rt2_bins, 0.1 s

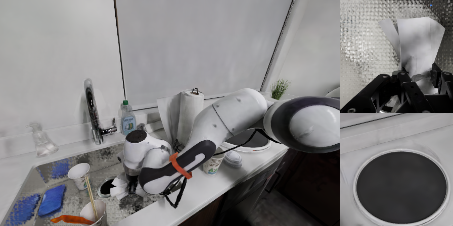R 559 546 -112, 17 8 -98, -95 28 -14, 34. Camera 143 555 473, 83 -36 -42, -38 -92 5

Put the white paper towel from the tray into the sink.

0 128 128 129 129 129 128 255
